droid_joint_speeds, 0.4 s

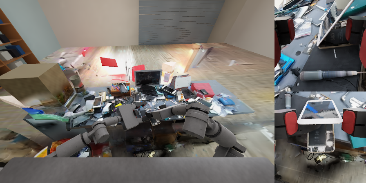R joints 136 -91 32 108 15 -104 -133, 600 -140 114, 56 19 -81, 33 -94 0, 64. L joints -99 -90 144 -84 -8 22 24, 663 -92 66, 54 -75 -38, -82 -39 -41, 106. Torso joints 532. Base. Camera 131 1 756, 75 0 -66, 0 -100 0

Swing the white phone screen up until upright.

[0.00, 0.00, -0.01, -0.02, 0.00, 0.03, 0.00, 0.53, 0.00, 0.00, 0.00, 0.00, 0.00, 0.00, 0.00, 0.00, 0.000, 0.000, 0.000, 0.000]
